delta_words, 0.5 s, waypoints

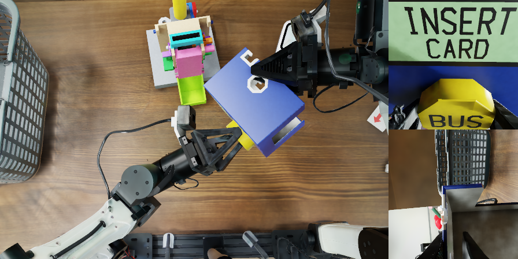R 108 498 251, -94 32 11, 32 95 0, 16. L 76 578 160, 87 -29 40, -29 -95 -5, 56. Camera 903, 0 96 29, 100 0 0

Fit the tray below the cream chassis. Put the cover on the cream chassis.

R right 24 up 14 away 1 tipaway 3 tipleft 1 open 1 L right 0 tipaway 0 close 40
